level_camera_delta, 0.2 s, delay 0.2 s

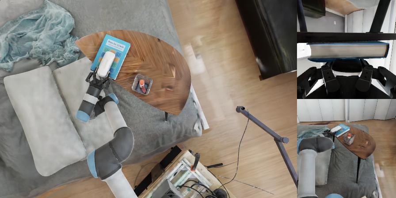R -263 1331 311, 37 5 93, -93 0 37, 59. Camera 1361, 0 99 11, 100 0 0

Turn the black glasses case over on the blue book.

R500500500500500500526
